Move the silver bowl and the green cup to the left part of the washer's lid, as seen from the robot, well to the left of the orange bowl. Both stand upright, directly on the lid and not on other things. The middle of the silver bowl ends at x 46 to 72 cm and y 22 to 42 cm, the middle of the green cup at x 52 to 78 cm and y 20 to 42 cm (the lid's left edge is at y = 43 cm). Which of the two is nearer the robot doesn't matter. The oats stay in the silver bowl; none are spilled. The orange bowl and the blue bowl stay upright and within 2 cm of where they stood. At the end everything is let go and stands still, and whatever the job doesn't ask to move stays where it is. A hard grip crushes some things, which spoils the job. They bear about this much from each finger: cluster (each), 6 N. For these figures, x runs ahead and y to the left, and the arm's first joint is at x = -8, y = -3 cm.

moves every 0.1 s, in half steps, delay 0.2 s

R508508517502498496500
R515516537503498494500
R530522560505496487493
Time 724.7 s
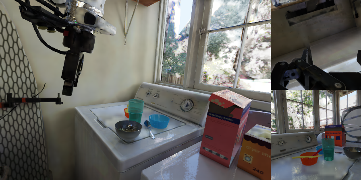C510 R456523341480598503472491596088e357456302

R539528577507494485493
R544528584506494483491
R548526588508496481500
R550524588508496481493
R550522586510496481500
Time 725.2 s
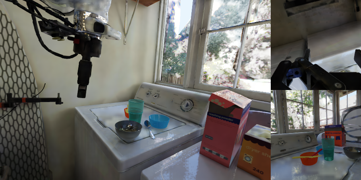C510 R462526351487599504467492594080e360455303

R550520584510496479493
R550518584512496479500
R550518584512496479493
R550516584512494479500
R550516584512494479493
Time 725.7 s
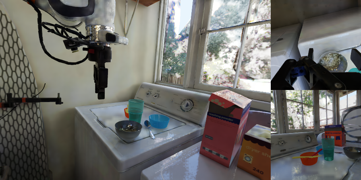C510 R472530366500600508461492592070e365454306

R550516586512494477500
R550518586512494477493
R550518584512494477500
R550518582512494479493
R552516582510494479500
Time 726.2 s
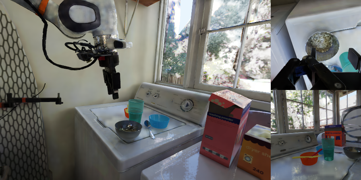C510 R483533382516598515454494588059e371452310

R554516581510494479493
R556514581510494479500
R558512583510494479493
R560510583508494479500
R560508579506494479493
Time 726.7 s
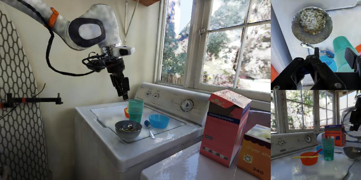C510 R491536395526594522449494586052e377452315

R555506571504494482500
R548504562505496486500
R536500543503498490500
R532498537503500492500
R529496531503500492500
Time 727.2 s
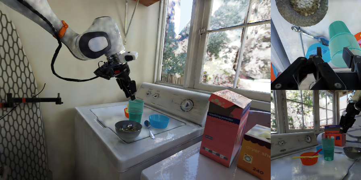C510 R499538407535590527444496583044e385452321

R527494532503500492500
R523496530503500492500
R523496528501500494500
R521496526501500494500
R521496526501500494500
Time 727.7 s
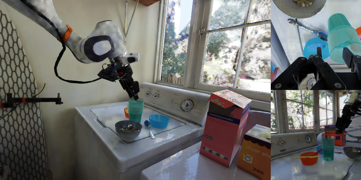C510 R502539411537588529443497582044e388452323

R521496526503500494500
R516496521
R513496515
R511494511
R509492509
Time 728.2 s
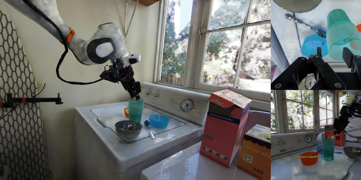C510 R504540414539587529443498582044e391453325

R509492509
R507492509
R507494507
R505498506
R502500504
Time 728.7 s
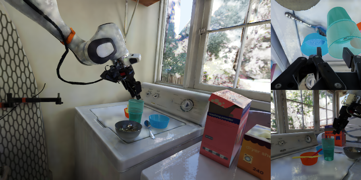C510 R505539415540587530443498582044e391453325

hold
hold
hold
hold
R509516505
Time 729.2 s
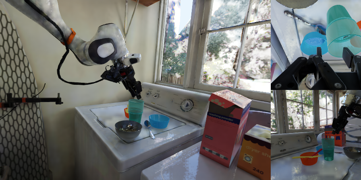C510 R506539416540587530443498582044e392453326

R517532512
R528556523
R537572531
R537570531
R535560527
R526538520500500500460
R519518512500502500460
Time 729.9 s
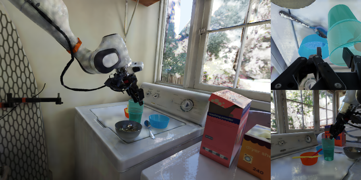C510 R510550420540587530443498582044e399455331

R511504505500502500460
R506498499500500500469
R504496498500500500479
R502498498498500500488
R502500496498500500495
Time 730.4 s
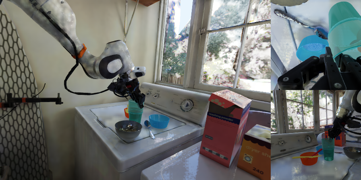C510 R512553422540587530443498582006e403457333

R502500496498500500495
R502484496500500500495
R502470496
R500440496
R495414492
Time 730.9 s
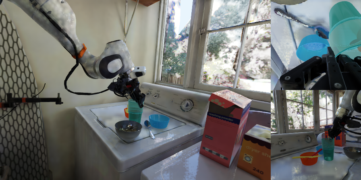C510 R513552422541586530443498582006e403457333

R491392491
R487380489
R483412490
R479448492499498506495
R479482494499498506495
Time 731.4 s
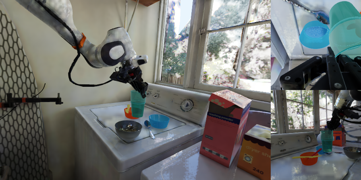C510 R515535422543585529444499583006e400455331

R482500496499496506495
R482504496499496506495
R484504496499496506495
R486500497
R490498497
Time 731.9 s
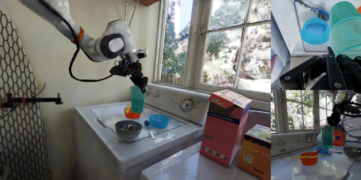C510 R514533422541586529444499583006e398455330

R492494497
R496494496
R498496496
hold
hold
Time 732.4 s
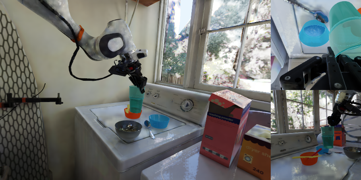C510 R513533422540587529443498582006e397454329

R500504498
R500504498
R500504498
R500504498
hold
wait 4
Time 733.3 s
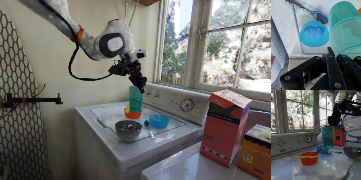C510 R512533421540587529443498582006e397454329

R499480508
R494462519500498500495
R486452541500494500495
R476446565500492500495
R472454585500490500495
R471466593500490502495
R473480597498492502495
R479490600498494502495
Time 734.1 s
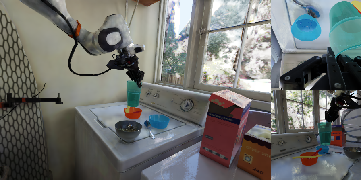C510 R507525431539586532438499578006e396454330

R486498604498494502495
R490500605498494500495
R490502605498494500495
R490502605498494500495
R490504603496494500495
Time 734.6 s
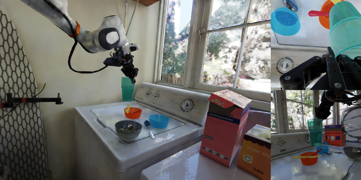C510 R499523447535587536432498573006e399456335

R490504603496494500495
R490506605498494500495
R490508605498494500495
R490514605498494498495
R490518605498494498495
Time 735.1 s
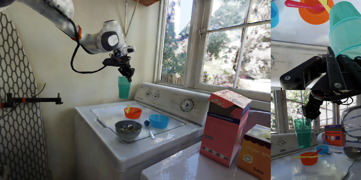C510 R493524464532587538426498567006e404460343

R490528603498494500495
R491536601498494500495
R495548595498496500495
R496558591498496498495
R499570580498496498495
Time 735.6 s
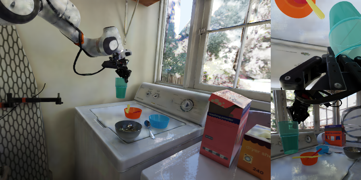C510 R486528480528587540421498561006e408465351

R503576572
R509556555502500498495
R514554545
R517548535504502496495
R517546531
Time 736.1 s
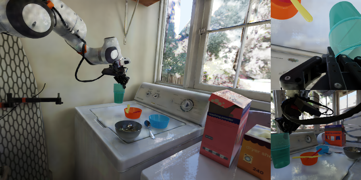C510 R483541489526589539418498558006e412471359

R515542527504502496495
R512538525
R512532521
R512528517
R511526515
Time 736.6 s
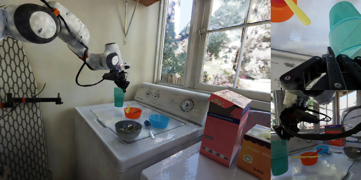C510 R484548491525588539418498557006e414474361

R509526513
R509528513
R509528511502504496495
R509524509502504496495
R509518509504504496495
